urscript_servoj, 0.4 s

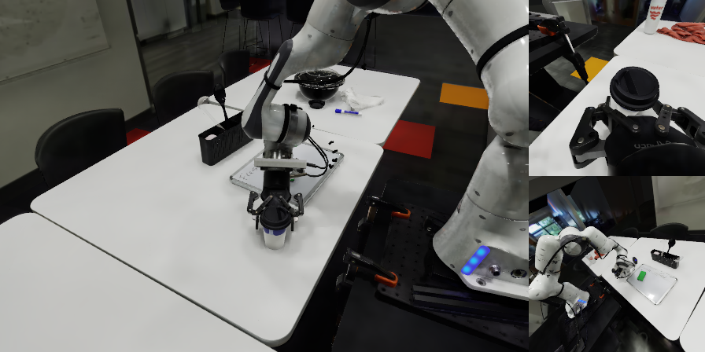R joints -28 54 10 -110 34 118 18, 428 21 45, -31 76 -57, 93 38 0, 87. Camera 182 573 663, 36 -73 -59, -90 -44 -1
servoj([-0.4896, 0.9479, 0.1725, -1.9279, 0.5938, 2.0534, 0.3191])
rq_move(2)

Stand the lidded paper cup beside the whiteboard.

servoj([-0.4829, 0.9336, 0.1633, -1.9380, 0.5978, 2.0543, 0.3154])
rq_move(1)
